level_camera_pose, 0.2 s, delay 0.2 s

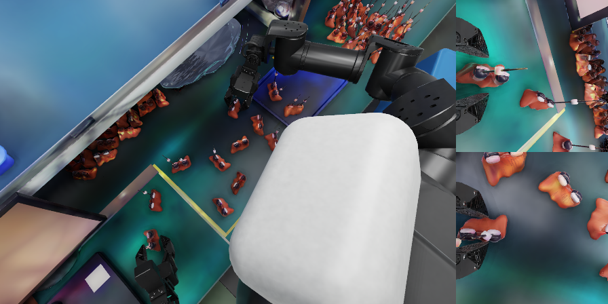R 26 839 404, -23 94 -25, -93 -14 33, 37. L -240 837 -69, -40 66 63, 88 9 46, 53. Camera 860, 0 96 26, 100 0 0
R507710351477594475407486533037 L440709233460566563588509546053

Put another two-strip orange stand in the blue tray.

R507704351478594475407487533022 L440702233460566563588509546055
